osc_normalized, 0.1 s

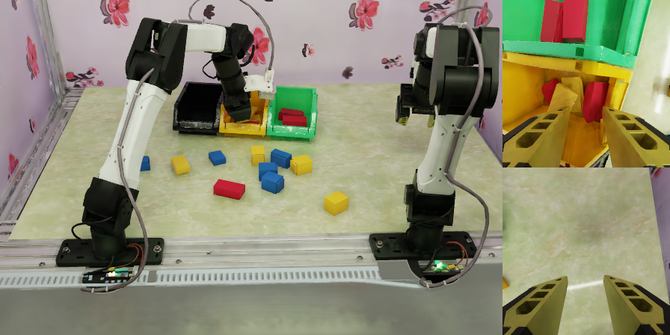R 291 -355 121, 37 -6 -93, -17 -98 0, 47. L 456 38 63, 25 -26 -93, -97 1 -26, 42. Camera -835 50 748, 83 -2 -55, -2 -100 0

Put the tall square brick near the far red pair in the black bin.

[0.000, 0.000, 0.000, 0.000, 0.000, 0.000, -0.04, -0.012, 0.007, 0.059, 0.006, 0.010, 0.002, 0.10]
